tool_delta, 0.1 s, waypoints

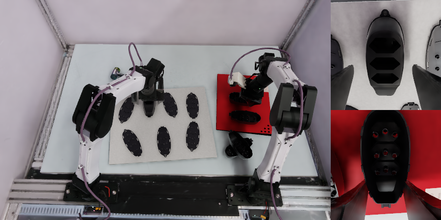R 375 903 562, -30 95 7, 22 0 98, 51. L -80 904 555, -4 94 35, 100 2 4, 87. Camera 945, 0 87 49, 100 0 0

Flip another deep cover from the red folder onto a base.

R513492467502500501459 L513499462499501499499
